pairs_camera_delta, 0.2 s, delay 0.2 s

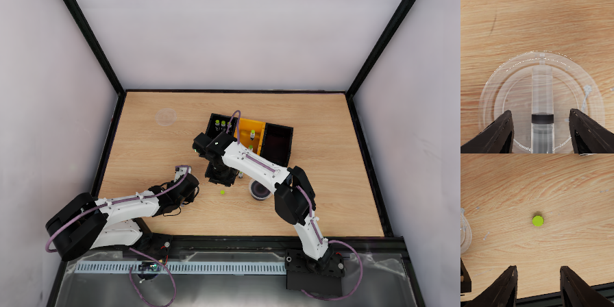R -31 106 923, -2 52 85, 97 23 -12, 33. L -176 129 1004, 7 -14 99, 99 11 -5, 41. Camera 968, 0 -49 -87

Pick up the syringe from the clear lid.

R: position x=+0 y=+2 z=+4 rotation rx=-0.3 ry=+0.2 rz=-0.1 grip=+1 | L: position x=+0 y=+0 z=+0 rotation rx=+0.0 ry=+0.0 rz=+0.0 grip=-41
